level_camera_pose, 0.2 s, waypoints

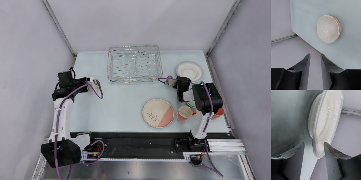R 356 917 625, 25 46 86, 23 -88 41, 41. L -326 729 496, 23 65 72, 14 71 -69, 22. Camera 955, -2 86 52, 100 2 0
R589729406525546586523412541041 L418682374523565572514571431022

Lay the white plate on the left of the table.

R589730409522544587523411540041 L418682374523565572514571431023
